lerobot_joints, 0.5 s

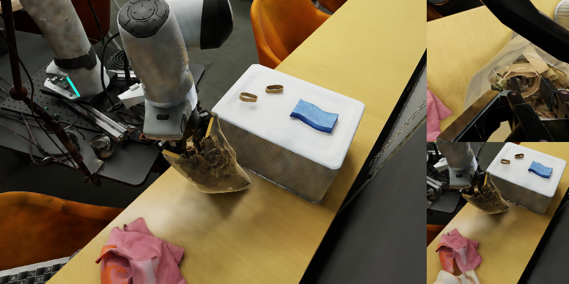R joints 43 34 -72 -127 52 127 -29, 492 -218 174, 8 11 -99, 54 83 14, 30. Camera 665 -552 683, -21 58 -79, 94 33 0
{"j1.pos": 43.2, "j2.pos": 33.7, "j3.pos": -72.0, "j4.pos": -127.2, "j5.pos": 52.3, "j6.pos": 127.5, "j7.pos": -28.9, "grip.pos": 34}

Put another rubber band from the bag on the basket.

{"j1.pos": 43.0, "j2.pos": 34.1, "j3.pos": -71.4, "j4.pos": -127.5, "j5.pos": 52.8, "j6.pos": 128.2, "j7.pos": -29.6, "grip.pos": 35}
